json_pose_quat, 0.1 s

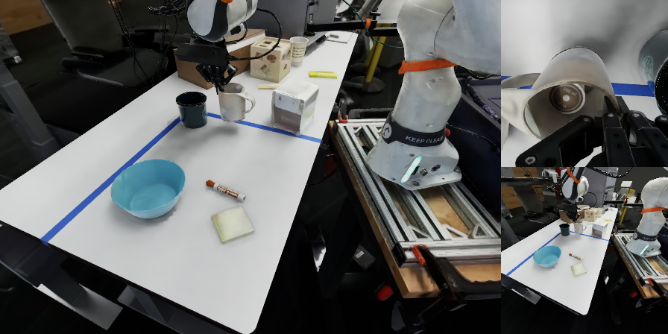R 467 -287 139, -6 -13 -99, 93 -37 -1, 7. Camera 404 509 535, -3 -73 -68, -100 4 1
{"arm": {"position": [0.467, -0.287, 0.139], "rotation": [0.035, 0.824, 0.562, -0.063], "gripper": 0.007}}

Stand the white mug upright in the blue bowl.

{"arm": {"position": [0.517, -0.221, 0.168], "rotation": [0.035, 0.842, 0.535, -0.054], "gripper": 0.000}}
